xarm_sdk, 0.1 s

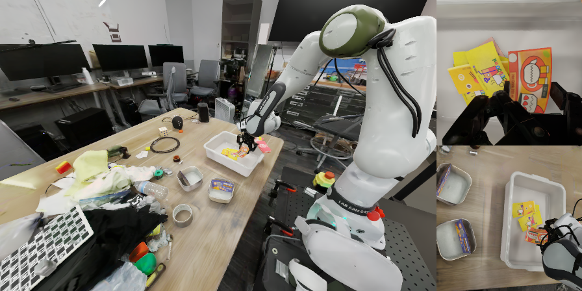R 469 -234 81, 11 -2 -99, -98 14 -12, 57. Camera 276 507 657, 37 -72 -59, -87 -48 3
arm.set_servo_cartesian([469.4, -234.4, 81.1, -173.3, -0.4, -98.1])
arm.set_gripper_position(584)

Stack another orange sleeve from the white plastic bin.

arm.set_servo_cartesian([454.7, -229.9, 140.5, -175.1, -0.4, -129.7])
arm.set_gripper_position(463)
